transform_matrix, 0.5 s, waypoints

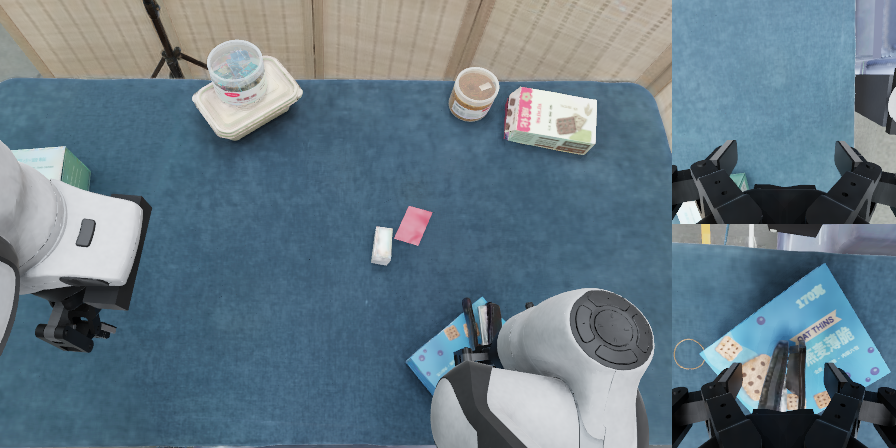R 312 -238 90, 1 -1 -100, -14 99 -1, 72. L 332 244 312, 0 0 -100, -100 0 0, 85. Camera 227 -2 827, 36 2 -93, 8 -100 1
right matrix: -0.991 -0.136 0.010 0.312 -0.136 0.991 -0.013 -0.238 -0.008 -0.014 -1.000 0.090; gripper: 0.072
left matrix: 0.002 -1.000 0.002 0.332 -1.000 -0.002 -0.001 0.244 0.001 -0.002 -1.000 0.312; gripper: 0.085

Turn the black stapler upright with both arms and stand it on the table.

right matrix: -0.988 -0.155 0.004 0.312 -0.155 0.988 0.000 -0.235 -0.004 -0.001 -1.000 0.072; gripper: 0.068
